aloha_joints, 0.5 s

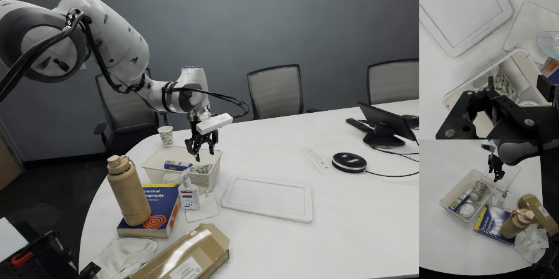R joints -17 52 14 -82 -18 132 -67, 716 -77 173, 0 -2 -100, -94 35 -1, 65. Camera 118 -541 634, 72 52 -46, 54 -84 -10
[-0.293, 0.916, 0.238, -1.424, -0.308, 2.310, -1.176, 0.74]

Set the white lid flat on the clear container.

[-0.538, 1.093, 0.291, -1.337, -0.399, 2.374, -1.821, 0.54]
